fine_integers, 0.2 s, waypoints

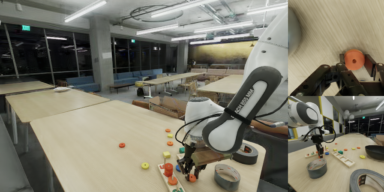R 403 71 16, 0 -1 -100, 50 86 -1, 36. Camera 195 557 500, 69 -68 -25, -71 -71 -2
40277,7068,1555,-8177,-30311,109,3589

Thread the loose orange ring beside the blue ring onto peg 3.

40354,7145,2393,-8175,-30320,98,2
